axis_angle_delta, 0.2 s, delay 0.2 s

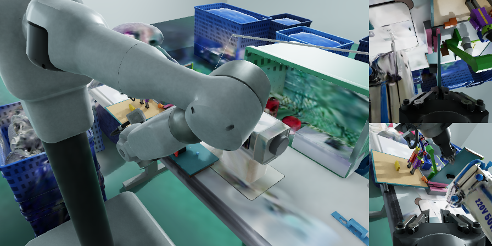R 302 -71 144, 63 65 -43, 76 -39 51, 23. L 460 107 180, 87 12 -48, 0 97 24, 6. Camera -124 -763 711, 50 65 -58, 80 -61 0

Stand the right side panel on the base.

right position: 0.0 0.0 0.0; rotation: 0.89 -0.30 -0.34 0.1; gripper: 2.4
left position: -0.3 -0.2 -1.0; rotation: 0.88 0.42 -0.22 0.8; gripper: 0.0
